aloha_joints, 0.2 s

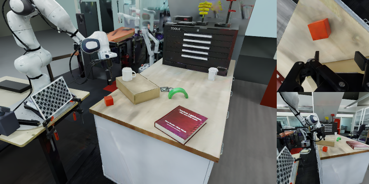R joints 5 -7 18 -145 -23 146 15, 461 158 130, 24 -18 -95, -43 86 -27, 75. Camera 998 -764 642, -30 82 -49, 94 34 -1
[0.095, -0.129, 0.315, -2.535, -0.396, 2.544, 0.254, 0.85]

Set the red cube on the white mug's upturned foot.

[0.112, -0.106, 0.197, -2.528, -0.130, 2.519, -0.201, 0.85]
